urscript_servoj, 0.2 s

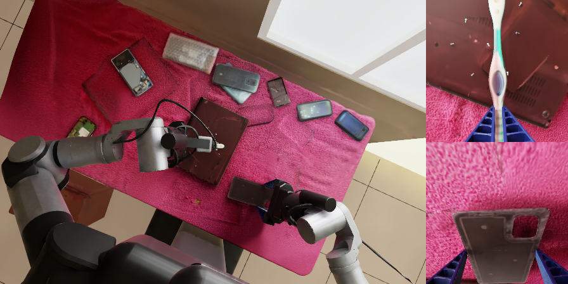R joints -17 -50 36 -114 -62 70 35, 226 -131 32, -5 35 -93, -99 -12 1, 72. L joints -24 52 -38 -126 46 84 101, 280 165 77, 13 -19 -97, -94 -34 -6, 9. Camera 276 60 1075, 4 3 -100, 42 -91 -1
servoj([-0.2927, -0.8698, 0.6355, -1.9813, -1.0840, 1.2290, 0.6155]) # right
rq_move(76) # right
servoj([-0.4211, 0.9112, -0.6709, -2.1916, 0.8064, 1.4636, 1.7601]) # left
rq_move(233) # left

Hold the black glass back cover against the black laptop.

servoj([-0.1799, -0.8726, 0.6741, -2.1490, -0.9522, 1.2164, 0.7527]) # right
rq_move(108) # right
rq_move(255) # left
